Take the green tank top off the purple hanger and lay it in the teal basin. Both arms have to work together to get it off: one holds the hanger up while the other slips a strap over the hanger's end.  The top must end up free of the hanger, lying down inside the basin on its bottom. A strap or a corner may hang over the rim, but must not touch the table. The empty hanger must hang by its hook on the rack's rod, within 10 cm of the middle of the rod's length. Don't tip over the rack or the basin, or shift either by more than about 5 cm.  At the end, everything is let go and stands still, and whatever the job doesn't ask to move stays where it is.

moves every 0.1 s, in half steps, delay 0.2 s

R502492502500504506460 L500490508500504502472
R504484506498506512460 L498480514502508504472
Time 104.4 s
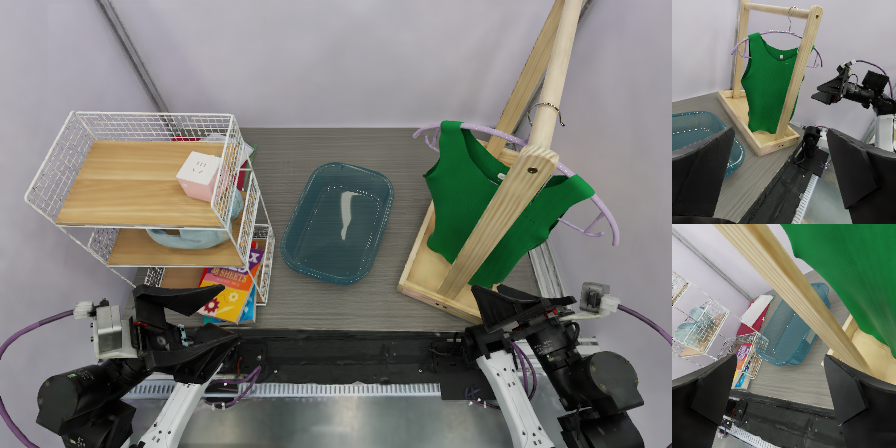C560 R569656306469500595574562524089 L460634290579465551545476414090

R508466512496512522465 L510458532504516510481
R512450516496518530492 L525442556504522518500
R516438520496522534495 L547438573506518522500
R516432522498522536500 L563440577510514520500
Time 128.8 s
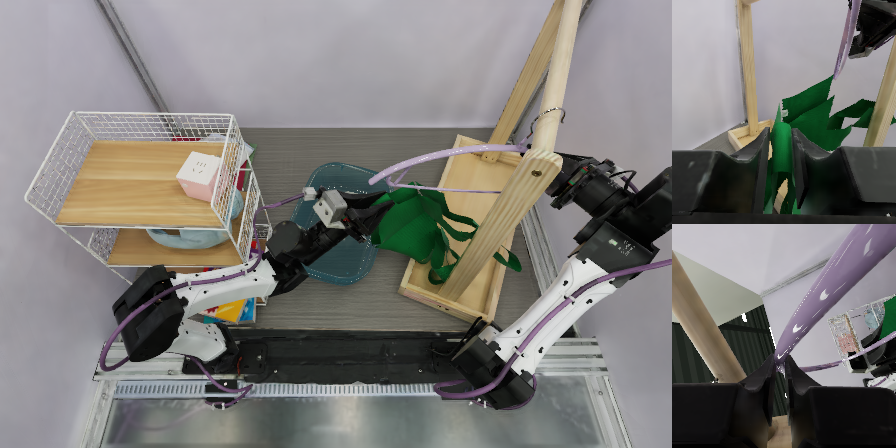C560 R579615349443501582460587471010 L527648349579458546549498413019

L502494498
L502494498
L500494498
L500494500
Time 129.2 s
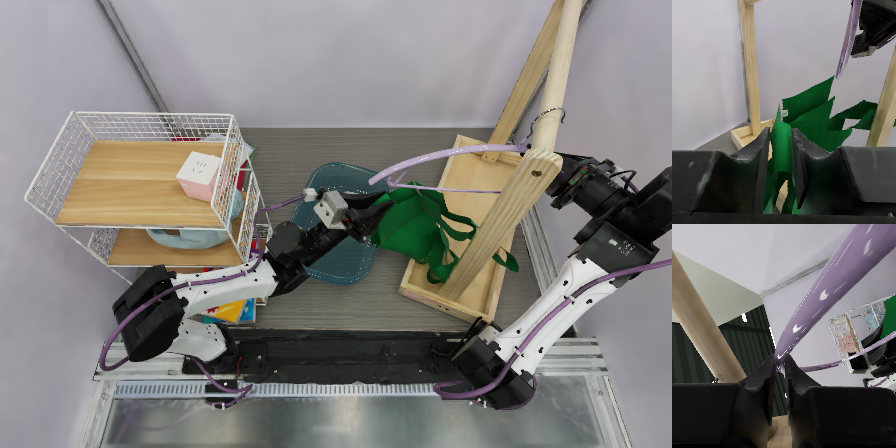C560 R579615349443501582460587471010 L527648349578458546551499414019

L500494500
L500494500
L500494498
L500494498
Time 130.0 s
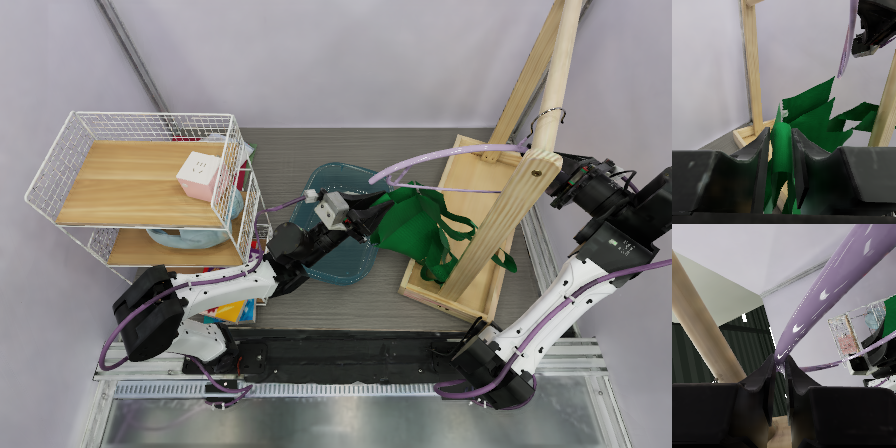C560 R579615349444501583460587471010 L527648349578458547552500414019

hold
hold
hold
hold
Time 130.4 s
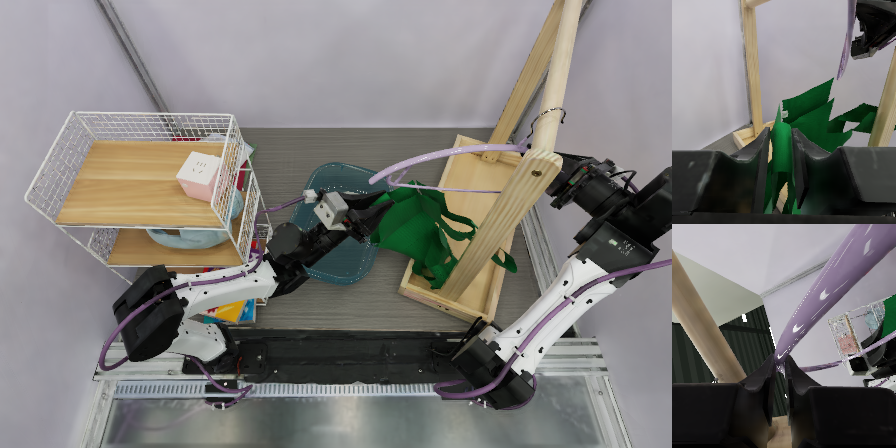C560 R579615349444501583460587471010 L526647349578457547552500414019

hold
R502502504500504500490 L502498500500502500490
R506500506498508500491
R512500514498518498491 L502494500
R520500522498526498491 L500490500
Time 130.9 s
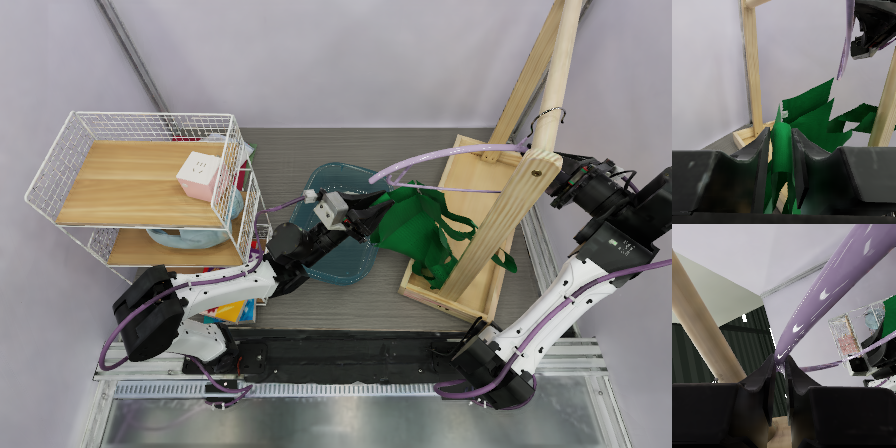C560 R579615349445501583459587471010 L526647349578457547552500414019

R526496530498538492491 L502480502500500502490
R533494538498544488490 L502470504500498506490
R543490549496550484490 L504448506502494514490
R551490561496552480491 L502432508504488524490
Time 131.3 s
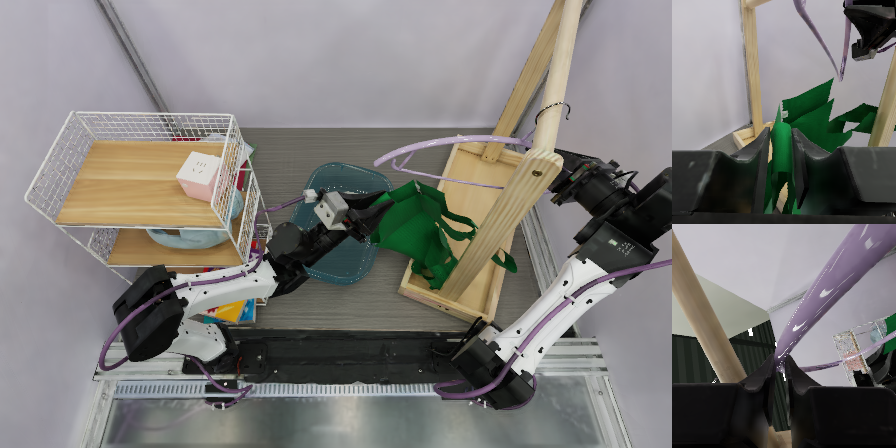C560 R583616353457504590456586475010 L527646349578458547552500414019

R561490571494548478490 L504422512506484532490
R569494579494546478490 L506428518507480540490
R563498567494538482491 L506462522505480540490
R561496567494534480490 L512484530505478548490
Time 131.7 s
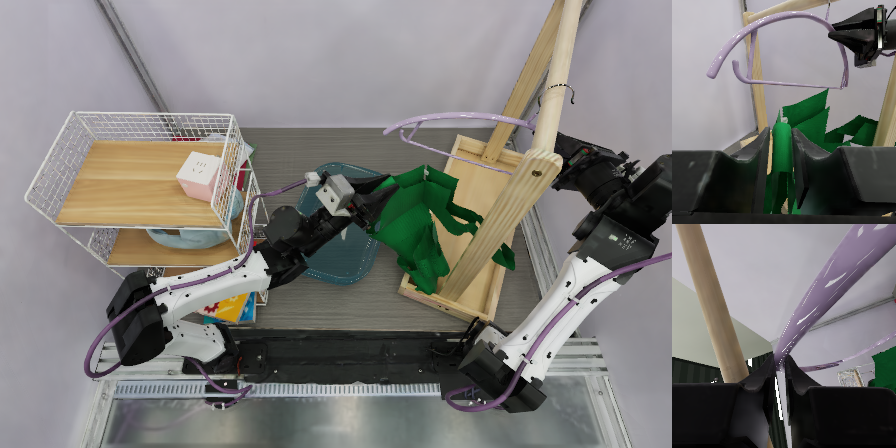C560 R589615362477509597459589482010 L527629349578459547555508417019

R559490565496530478491 L516496536507476552490
R549482551498526480490 L518500534507480546490
R551488559496522482490 L520492536511480546490
R553490565494520484490 L521492538511478548490
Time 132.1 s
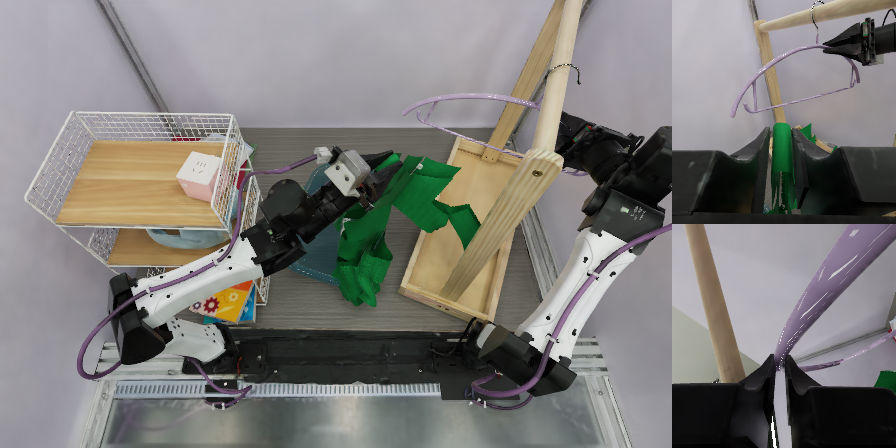C560 R597616373489515598463591481010 L528618352578467553560520423019

R549486557496518486490 L520498534511480544490
R549490555496516486490 L523492538513480546490
R545492549496514486490 L523498542515478550490
R537492538498514486491 L531500556519476554490
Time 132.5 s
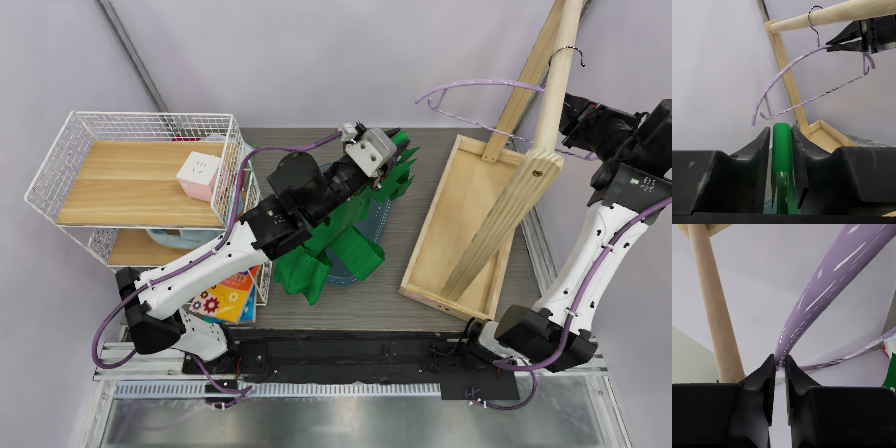C560 R603616383493520598467592479010 L530611355578474557563534430019

R530498530498514490491 L533512562521476558490
R520498512498512492491 L533534562519478558490
R518494504500512494491 L529544560517480556490
R516496502500510494491 L523546552515484550490
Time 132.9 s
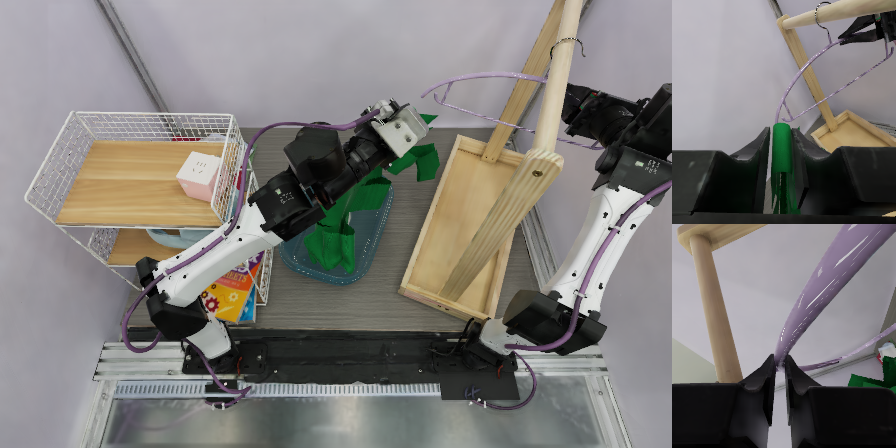C560 R605616388495521598470593478010 L535605363576481563561553441019

R516496502500510496491 L513540540511488538490
R516496502500510496491 L506530534508490530490
R516496502500510496491 L504524532508490526490
R516496502500510496491 L506516532508490522490
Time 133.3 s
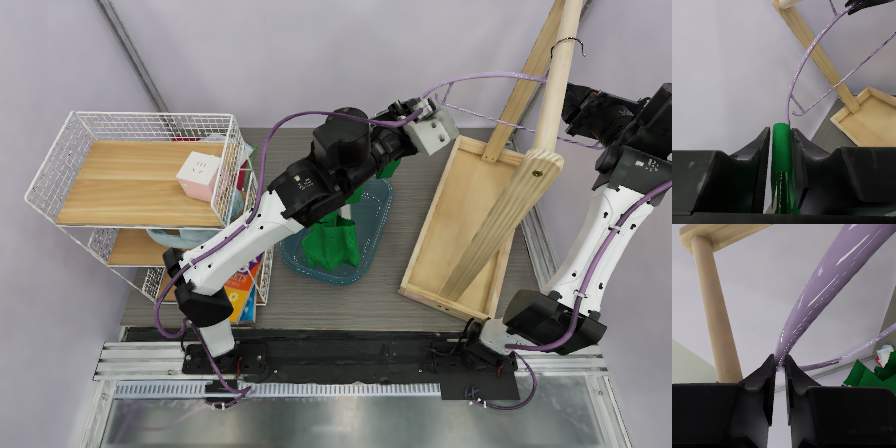C560 R606616388496521598471593478010 L539609367575491565554566448019

R514496502500510496491 L508520532508490522490
R514498502500508498491 L506526532506492522490
R512498502500508500491 L506526532504492522490
R508500502 L506522532504492522490
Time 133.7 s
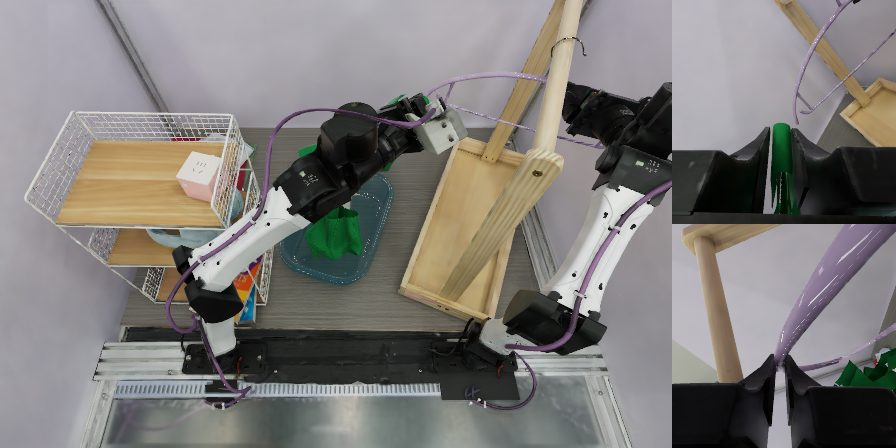C560 R606616388498521598473594479010 L541608370574492567551571452019

R508500502 L502520528504492518490
R508502502 L498524524502492516490
R506502502 L494528520500494514490
R506502502 L494524520498494510490
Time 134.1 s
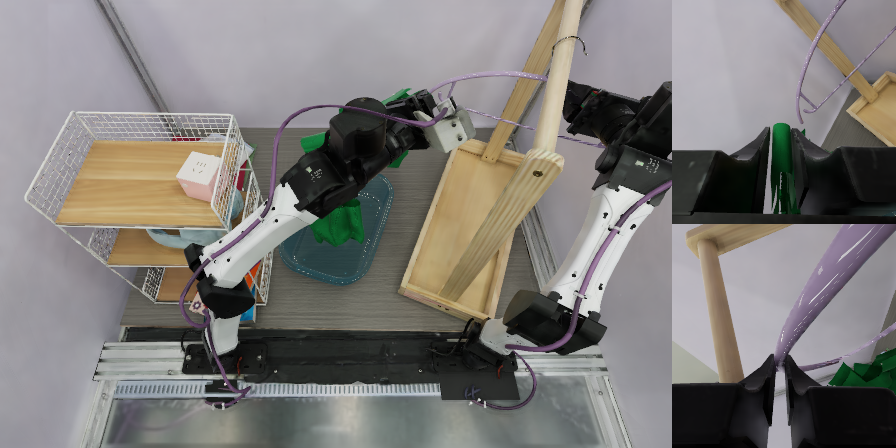C560 R607616388499521598473594480010 L542608371573493568548575455019

R504502502 L496524518498494510490
R504502500 L496524518498494510490
L496520518498496508490
L498516514498496506490
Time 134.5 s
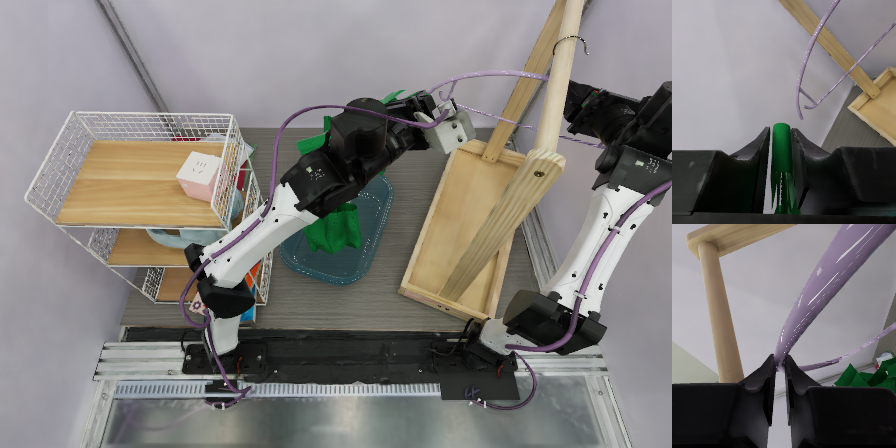C560 R607616388500521598472594480010 L542609372573495568547576455019

L500510510
hold
L500492496
L498488494
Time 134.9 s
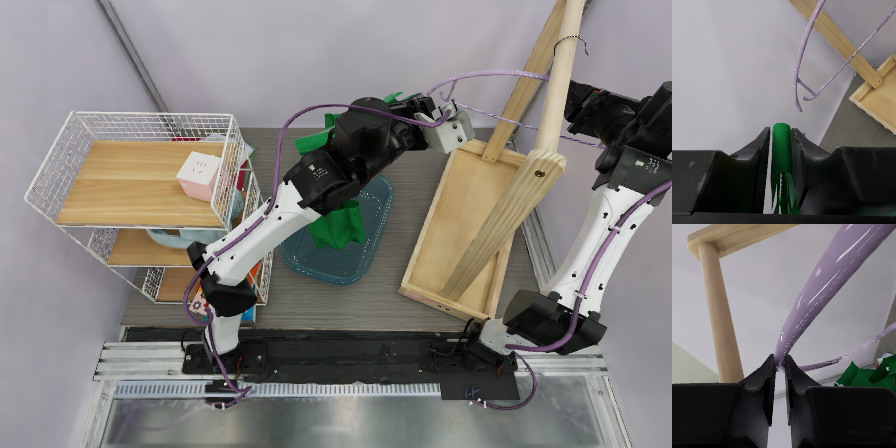C560 R607616388500521598472594480010 L542613374572499570545577455019

L498488496
L500492496
L500492496
L500494496
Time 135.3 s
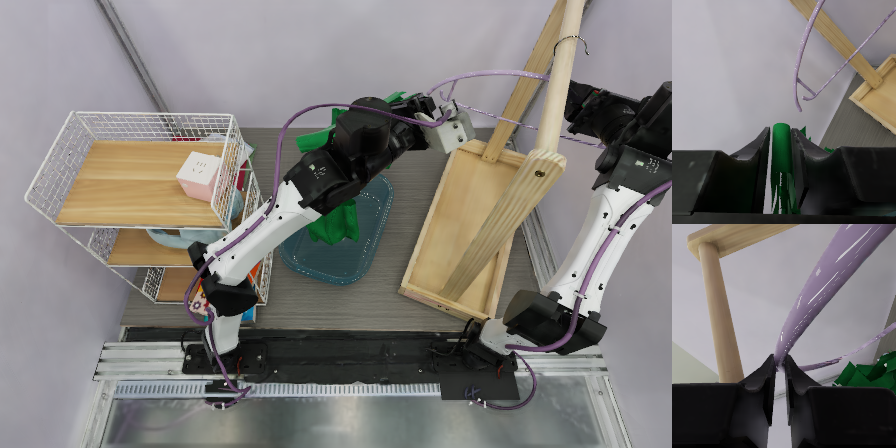C560 R607616388500521598472594480010 L542612374571498570545577455019

L500496498
hold
hold
hold
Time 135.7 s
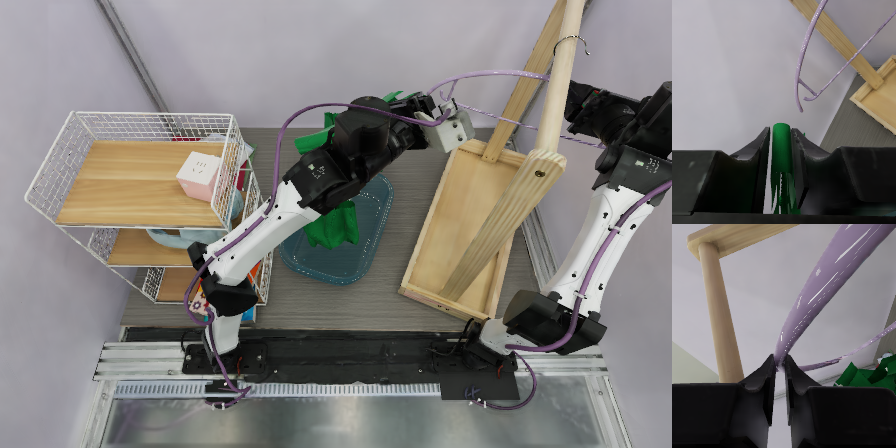C560 R607616388501521598472594480010 L541612374571498570546577456019

hold
hold
hold
hold
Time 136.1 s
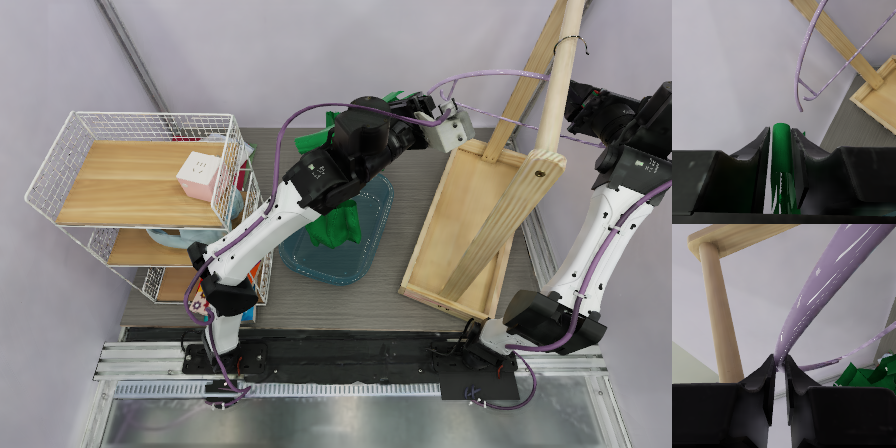C560 R607616388501521598472594480010 L541612374571498570546577456019

hold
hold
hold
hold
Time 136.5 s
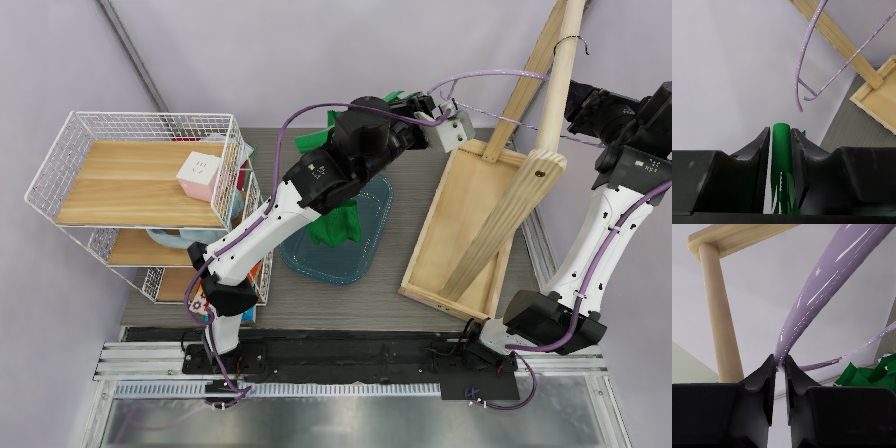C560 R607616388501521598472594480010 L541612374571498570546577456019

hold
hold
hold
hold
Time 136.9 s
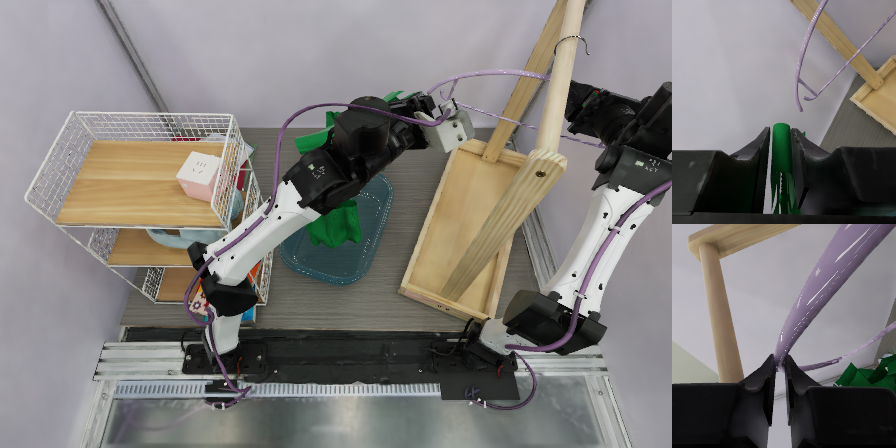C560 R607616388501521598472594480010 L541611374571498570546577456019

R498502500498498500534
R498502500498498500534
R496500500500498500529
R476492504504488498500
R470488504504486498500
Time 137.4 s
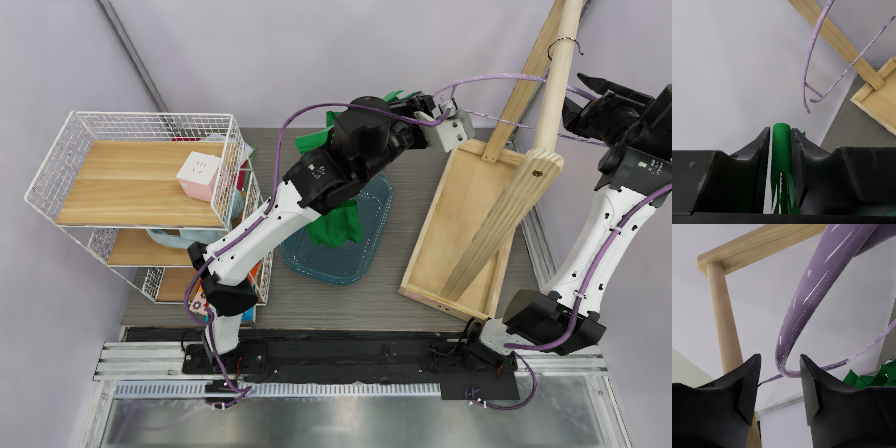C560 R612617387507524597469593480043 L541611374571498570546577456019

R470486504506486498500
R472486504506486496500
R478486502506488496500
R488486500506494496500
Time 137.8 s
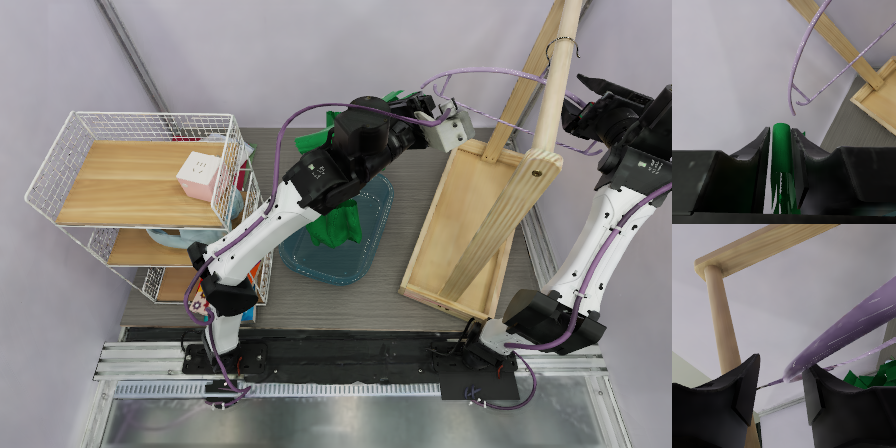C560 R610618388504524597469593479043 L541611374571498570546577456019

R496486496504498496500
R498486494504500496500
R500484474
R499480456
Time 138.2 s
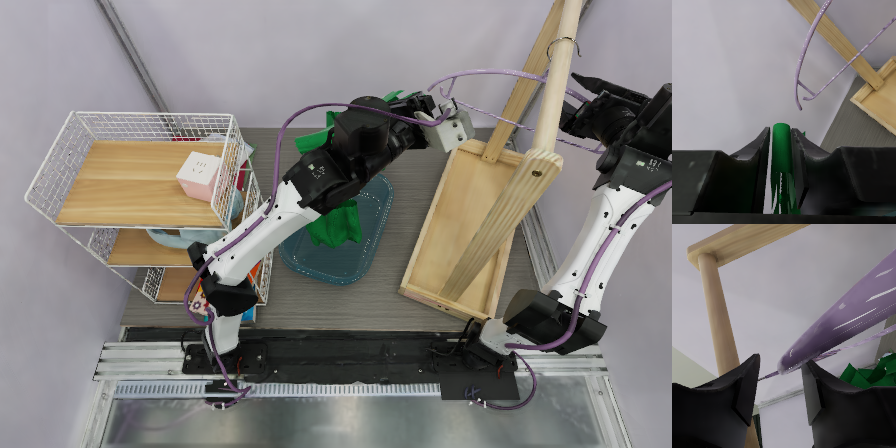C560 R608617388501523597469593478043 L541611374571498570546577456019

R499480434502498492500
R499480414502496488500
R493492412500486480500
R485504422498474472500
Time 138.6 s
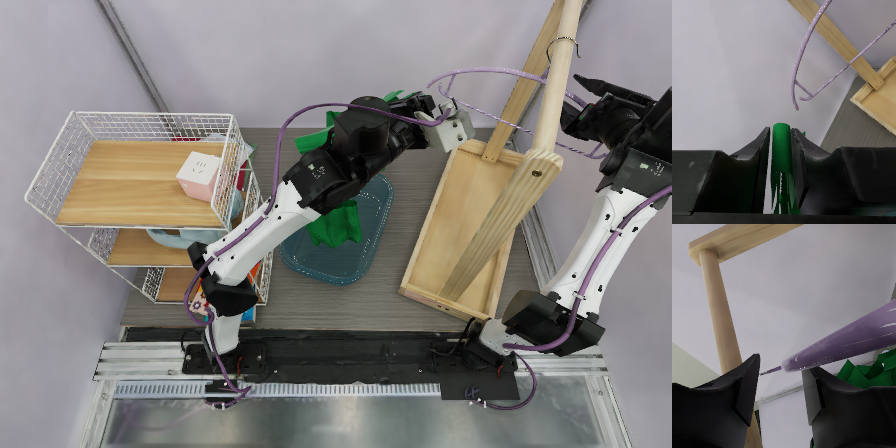C560 R609616383500522598471593479043 L541611374571498570546577456019

R481520436496464466500
R481528442493460462500
R483532448493458462500
R483532452494462464500
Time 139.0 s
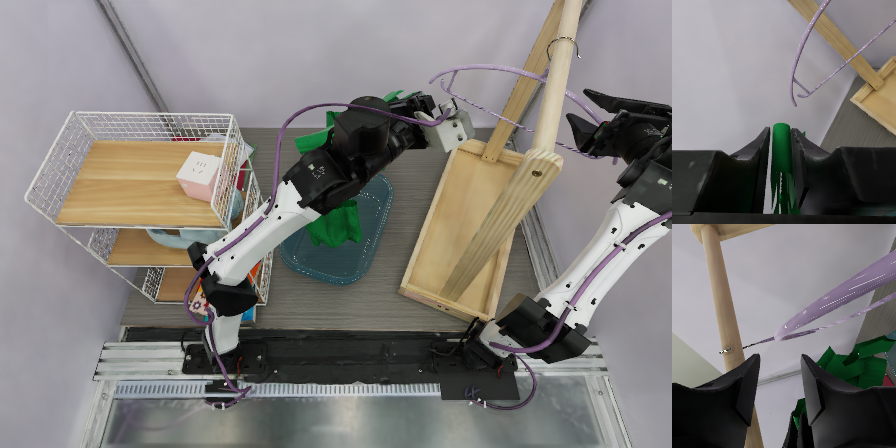C560 R609616373492522597488597477043 L541611374571498570546577456019

R483530458494466472500
R481526460494472476500
R482522464496476480500
R486520466496480484500
